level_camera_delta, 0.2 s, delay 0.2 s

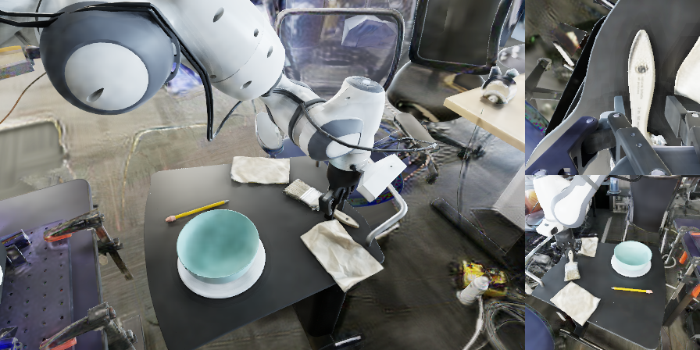R 180 638 551, -1 100 -1, -68 -1 -73, 42. Camera 654, 0 68 73, 100 0 0

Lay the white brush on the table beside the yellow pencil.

R502501503500497499499
